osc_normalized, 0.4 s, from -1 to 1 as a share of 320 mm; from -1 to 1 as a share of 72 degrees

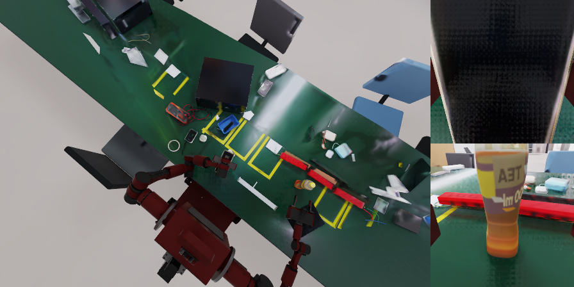R 556 -440 133, 93 34 -13, 34 -94 -1, 92. L 428 121 72, 5 1 -100, 24 -97 0, 83. Camera 288 94 1472, 15 12 -98, 62 -79 0

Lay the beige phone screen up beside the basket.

[0.000, 0.000, 0.000, 0.000, 0.000, 0.000, -0.99, 0.134, -0.013, 0.010, -0.002, -0.008, -0.003, 0.08]
